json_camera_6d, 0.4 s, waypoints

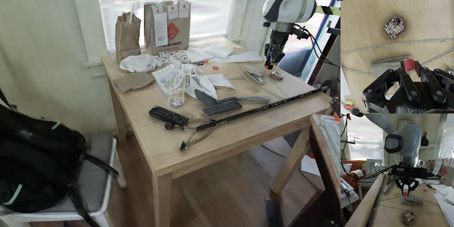R 482 -234 1041, -4 79 61, 13 61 -78, 30. Camera 557, 2 -77 -63
{"arm": {"position": [0.482, -0.234, 1.041], "rotation": [0.991, -0.048, 0.125, 0.128, 0.608, -0.783], "gripper": 0.030}}

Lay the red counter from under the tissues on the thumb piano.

{"arm": {"position": [0.549, -0.258, 1.067], "rotation": [0.991, -0.069, 0.118, 0.135, 0.622, -0.771], "gripper": 0.000}}
